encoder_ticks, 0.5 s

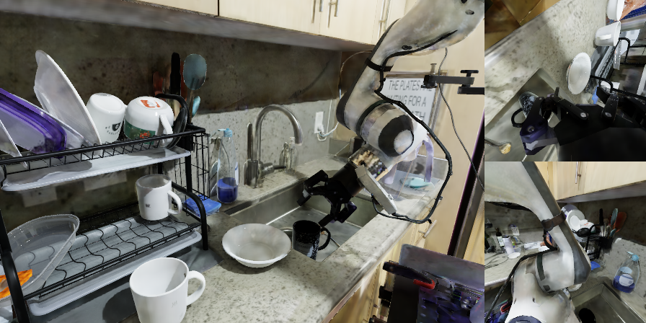R joints -20 1 -6 -158 96 141 -63, 409 -84 115, 58 42 -70, 55 43 72, 89. Camera 221 576 470, 49 -82 -30, -86 -52 2
1822,2054,1982,251,3144,3650,1329,89

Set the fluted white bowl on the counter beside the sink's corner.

1819,2049,1982,247,3142,3640,1329,89
